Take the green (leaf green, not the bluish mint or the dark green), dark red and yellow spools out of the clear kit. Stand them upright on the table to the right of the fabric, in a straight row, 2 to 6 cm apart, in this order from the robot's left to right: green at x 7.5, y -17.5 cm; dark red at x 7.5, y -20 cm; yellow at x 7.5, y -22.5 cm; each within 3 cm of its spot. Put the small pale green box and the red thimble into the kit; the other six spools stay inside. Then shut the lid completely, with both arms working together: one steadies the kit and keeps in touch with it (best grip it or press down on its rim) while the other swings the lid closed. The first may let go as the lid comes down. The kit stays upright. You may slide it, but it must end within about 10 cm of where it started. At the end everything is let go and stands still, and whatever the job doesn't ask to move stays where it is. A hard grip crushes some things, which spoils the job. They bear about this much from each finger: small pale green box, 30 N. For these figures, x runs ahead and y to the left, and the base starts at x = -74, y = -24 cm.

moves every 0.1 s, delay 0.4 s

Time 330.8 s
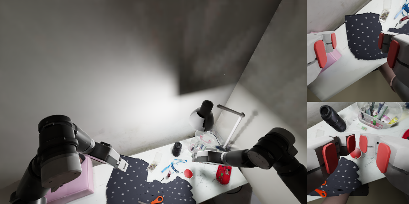C546 R561694330489592537598516489016e618617256 L456668315507598521593501463105e421613269 E500547

hold
hold
hold
hold
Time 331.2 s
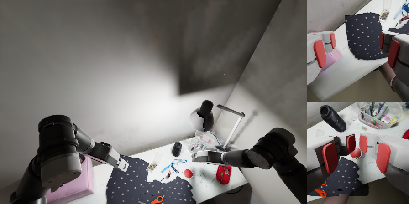C546 R561694330489592537598516489016e618617256 L456668315507598521593501463105e421613269 E500547

hold
hold
hold
hold
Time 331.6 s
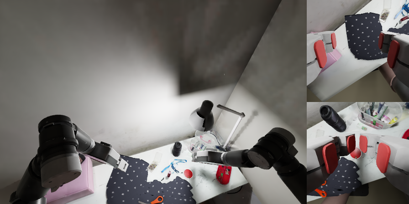C546 R561694330489592537598516489016e618617256 L456668315507598521593501463104e421613269 E500547

hold
hold
hold
hold
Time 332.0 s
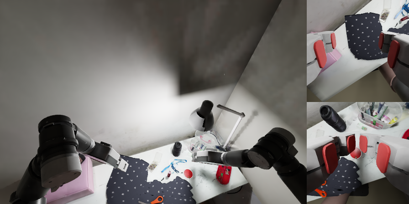C546 R561694330489592537598516489016e618617256 L456668315507598521593501463106e421613269 E500547

hold
hold
hold
hold
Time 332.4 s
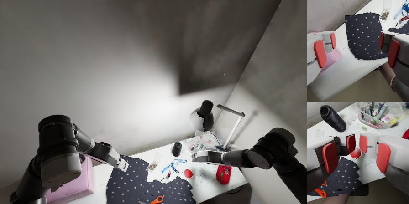C546 R561694330489592537598516489016e618617256 L456668315507598521593501463105e421613269 E500547

hold
hold
hold
hold
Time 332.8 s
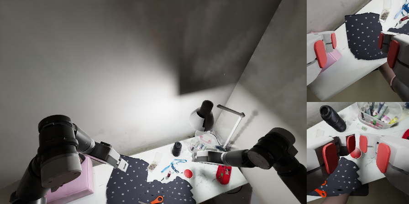C546 R561694330489592537598516489016e618617256 L456668315507598521593501463105e421613269 E500547

hold
hold
hold
hold
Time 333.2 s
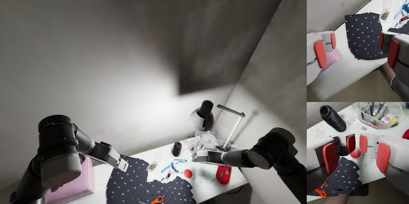C546 R561694330489592537598516489016e618617256 L456668315507598521593501463106e421613269 E500547

hold
hold
hold
hold
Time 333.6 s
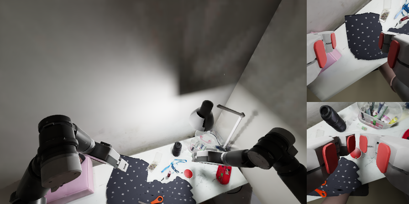C546 R561694330489592537598516489016e618617256 L456668315507598521593501463105e421613269 E500547

hold
hold
hold
hold
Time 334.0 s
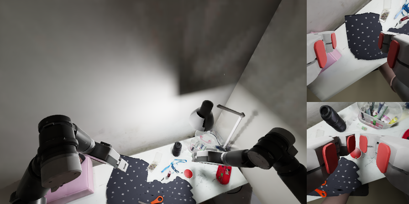C546 R561694330489592537598516489016e618617256 L456668315507598521593501463105e421613269 E500547

hold
hold
hold
hold
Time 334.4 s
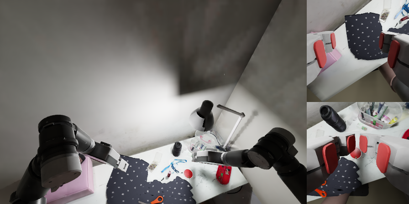C546 R561694330489592537598516489016e618617256 L456668315507598521593501463106e421613269 E500547

hold
hold
hold
hold
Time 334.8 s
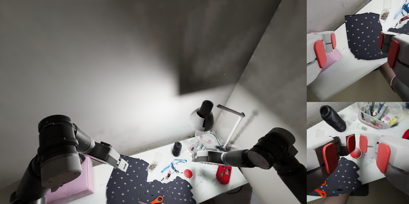C546 R561694330489592537598516489016e618617256 L456668315507598521593501463104e421613269 E500547

hold
hold
hold
hold
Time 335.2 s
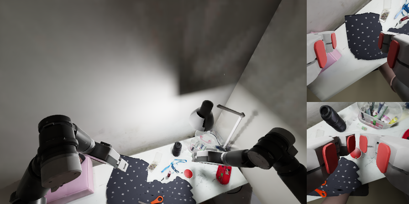C546 R561694330489592537598516489016e618617256 L456668315507598521593501463105e421613269 E500547

hold
hold
hold
hold
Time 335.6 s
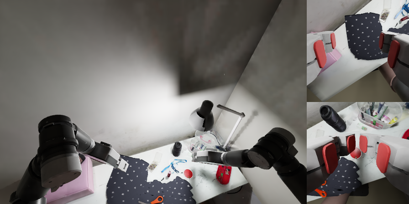C546 R561694330489592537598516489016e618617256 L456668315507598521593501463106e421613269 E500547

hold
hold
hold
hold
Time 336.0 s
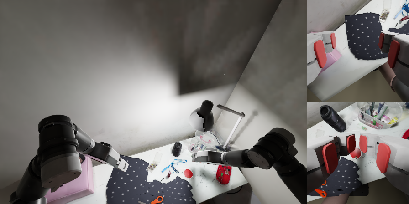C546 R561694330489592537598516489016e618617256 L456668315507598521593501463105e421613269 E500547

hold
hold
hold
hold
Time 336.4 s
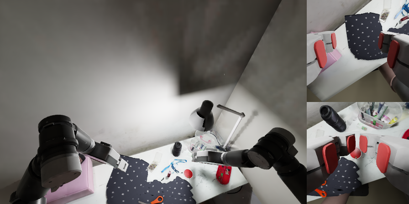C546 R561694330489592537598516489016e618617256 L456668315507598521593501463105e421613269 E500547

hold
hold
hold
hold
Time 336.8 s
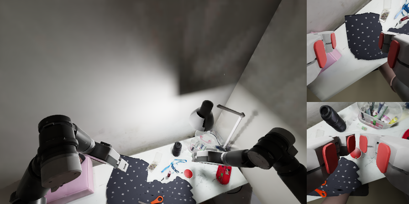C546 R561694330489592537598516489016e618617256 L456668315507598521593501463106e421613269 E500547

hold
hold
hold
hold
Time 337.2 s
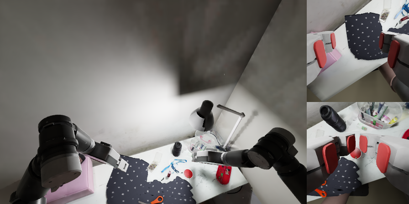C546 R561694330489592537598516489016e618617256 L456668315507598521593501463105e421613269 E500547

hold
hold
hold
hold
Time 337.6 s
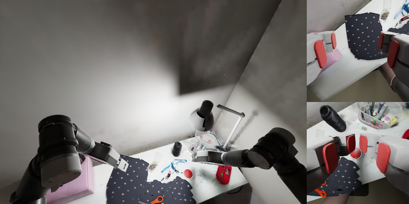C546 R561694330489592537598516489016e618617256 L456668315507598521593501463104e421613269 E500547

hold
hold
hold
hold
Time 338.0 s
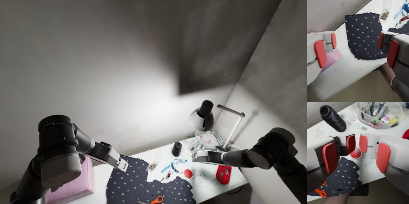C546 R561694330489592537598516489016e618617256 L456668315507598521593501463105e421613269 E500547

hold
hold
hold
hold
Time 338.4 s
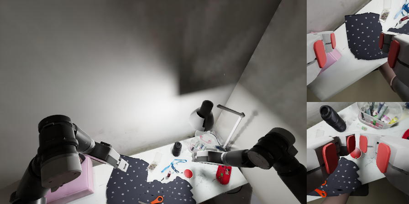C546 R561694330489592537598516489016e618617256 L456668315507598521593501463105e421613269 E500547

hold
hold
hold
hold
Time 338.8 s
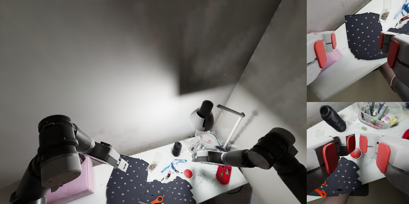C546 R561694330489592537598516489016e618617256 L456668315507598521593501463104e421613269 E500547

hold
hold
hold
hold
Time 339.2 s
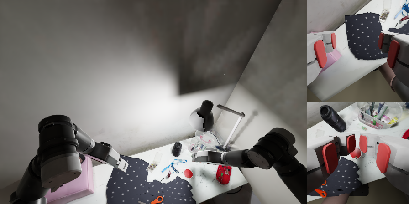C546 R561694330489592537598516489016e618617256 L456668315507598521593501463105e421613269 E500547

hold
hold
hold
hold
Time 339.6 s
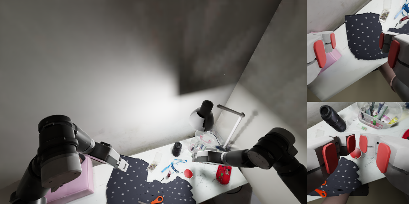C546 R561694330489592537598516489016e618617256 L456668315507598521593501463105e421613269 E500547

hold
hold
hold
hold
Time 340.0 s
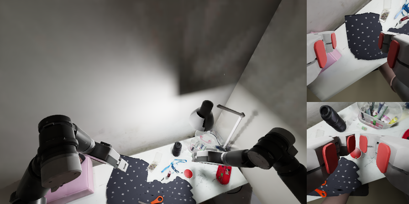C546 R561694330489592537598516489016e618617256 L456668315507598521593501463104e421613269 E500547

hold
hold
hold
hold
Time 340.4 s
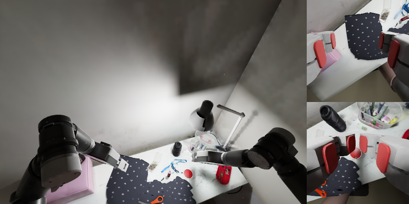C546 R561694330489592537598516489016e618617256 L456668315507598521593501463106e421613269 E500547

hold
hold
hold
hold
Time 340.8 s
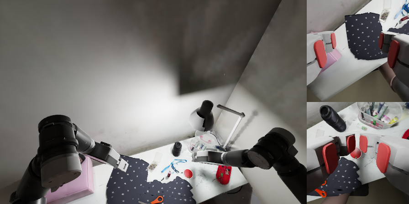C546 R561694330489592537598516489016e618617256 L456668315507598521593501463105e421613269 E500547

hold
hold
hold
hold
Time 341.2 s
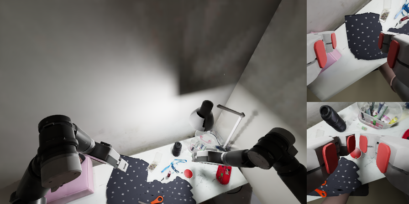C546 R561694330489592537598516489016e618617256 L456668315507598521593501463105e421613269 E500547

hold
hold
hold
hold
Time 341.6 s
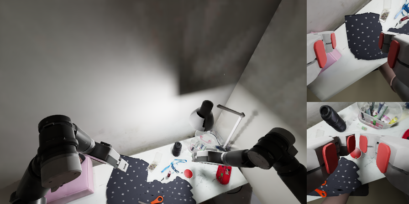C546 R561694330489592537598516489016e618617256 L456668315507598521593501463106e421613269 E500547

hold
hold
hold
hold
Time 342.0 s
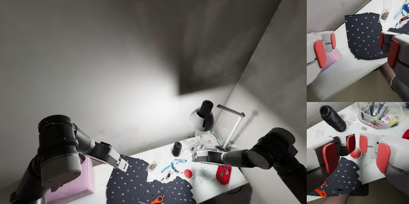C546 R561694330489592537598516489016e618617256 L456668315507598521593501463105e421613269 E500547

hold
hold
hold
hold
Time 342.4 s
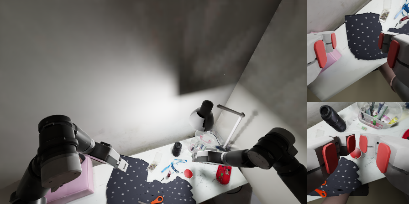C546 R561694330489592537598516489016e618617256 L456668315507598521593501463105e421613269 E500547

hold
hold
hold
R502501504500501500508
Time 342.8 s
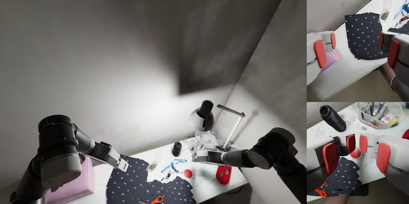C546 R561694330489592537598516489016e618617256 L456668315507598521593501463106e421613269 E500547

R505503507499503501508
R506503509499505501500
R507504510499506501500
R507504511499506502500
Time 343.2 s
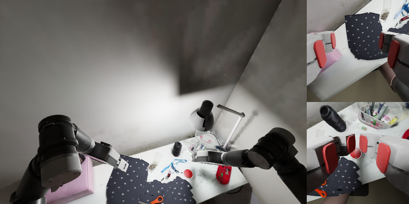C546 R561694330489592537598516489020e618617256 L456668315507598521593501463105e421613269 E500547

R505502508500504502500
R506503508499504501500
R507504510499505501500
R507503511499506502500
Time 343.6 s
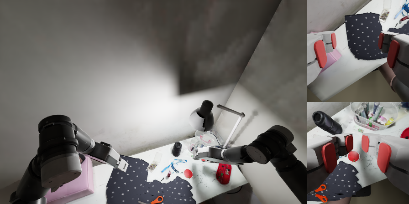C546 R564696334491593536597517481024e618616257 L456668315507598521593501463105e421613269 E500547

R507504510499506502500
R507504511499506501500
R504502506499503501500
R503502506499503501500
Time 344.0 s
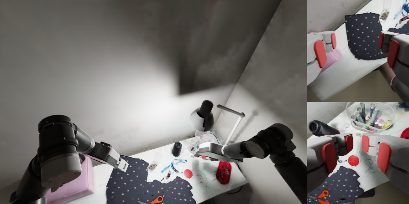C546 R567698338491593535595519474024e617616258 L456668315507598521593501463105e421613269 E500547

R506504510499505501500
R507503512500506502500
R507503511499506502500
R507504509499505501500
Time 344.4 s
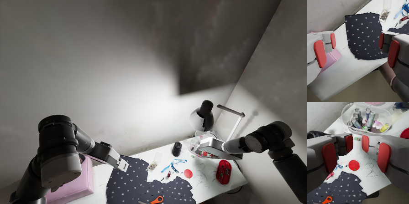C546 R569699341492593535592520467024e616616260 L456668315507598521593501463105e421613269 E500547

R505502508499504501500
R504503506498504502500
R504504507498503502500
R504504507499503501500
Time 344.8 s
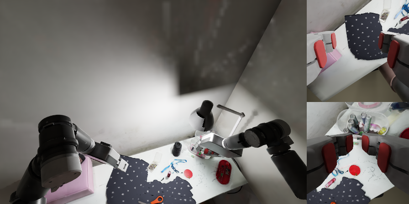C546 R572701346492594534589522459024e614616262 L456668315507598521593501463104e421613269 E500547

R503504506499503501500
R503504505498502501500
R503503505498502502500
R502502505
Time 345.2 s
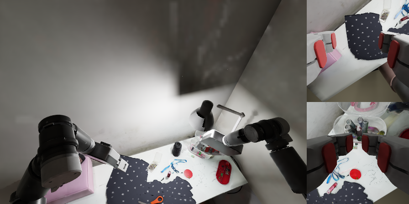C546 R574702349493594532586523454024e613615264 L456668315507598521593501463105e421613269 E500547

R502502504499502501500
R502502503
R501502503499500501500
R501502502498500501500
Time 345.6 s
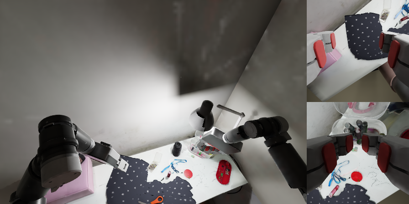C546 R576704351492595530584523450024e612614266 L456668315507598521593501463105e421613269 E500547

R501502501
R500502502499500501500
R500503501498500501500
R501502501
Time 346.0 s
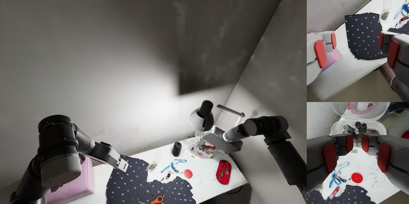C546 R577705352491595529583523449024e611613267 L456668315507598521593501463104e421613269 E500547

R501502501499500501500
R500502502
R500501502499500501500
R500501501498500501500
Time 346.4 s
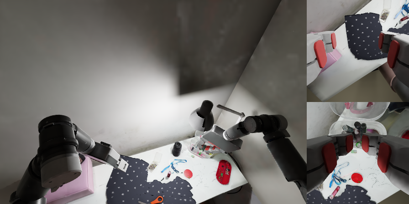C546 R577706353490596526582523448024e611612269 L456668315507598521593501463105e421613269 E500547

R500502501
R500502501499499501500
R501502501
R500501501499500501500
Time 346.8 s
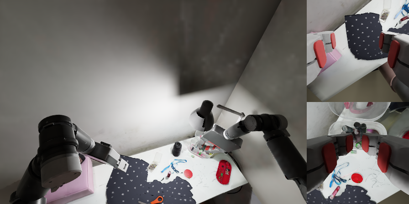C546 R578707353489596525582523447024e610612270 L456668315507598521593501463105e421613269 E500547

R500502501498500501500
hold
hold
hold
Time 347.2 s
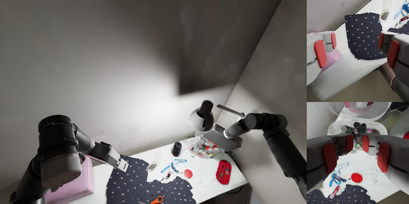C546 R578708353487597523582523448024e610611272 L456668315507598521593501463104e421613269 E500547

hold
hold
hold
hold
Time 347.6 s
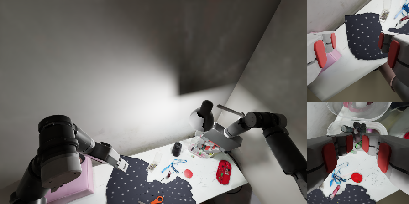C546 R578709354487597521582523447024e609610273 L456668315507598521593501463105e421613269 E500547

hold
hold
hold
hold
